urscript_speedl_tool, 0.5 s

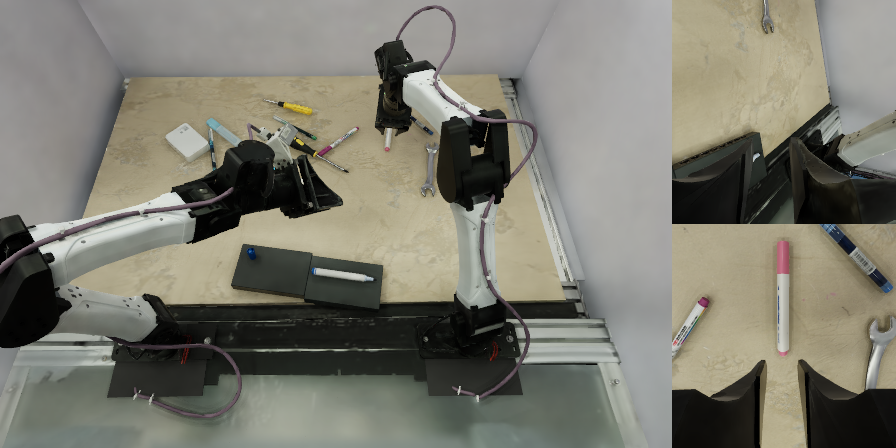R 138 759 695, 7 87 49, 99 1 -15, 27. L -10 643 409, 75 45 48, 60 -77 -22, 33. Camera 830, 0 87 49, 100 0 0

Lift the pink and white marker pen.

speedl(in_tool([-0.023, 0.003, 0.083, 0.00, 0.00, 0.00]), a=5) # right
rq_move(178) # right
speedl(in_tool([0.000, 0.000, -0.001, 0.00, 0.00, 0.00]), a=5) # left
rq_move(157) # left
